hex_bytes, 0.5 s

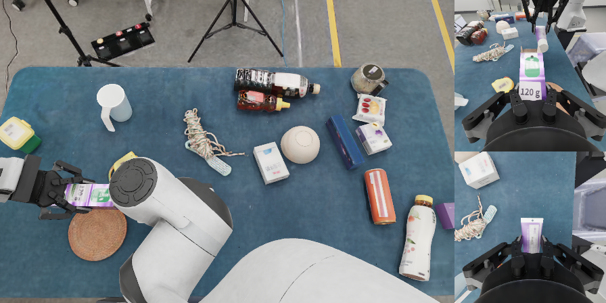R -93 706 110, 9 100 1, -6 2 -100, 41. L -335 722 164, 72 69 -4, -5 0 -100, 52. Camera 844, 1 93 36, 100 -1 0

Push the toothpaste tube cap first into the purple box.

76968258F7FA8EB82DFB5800800800800800800DA9
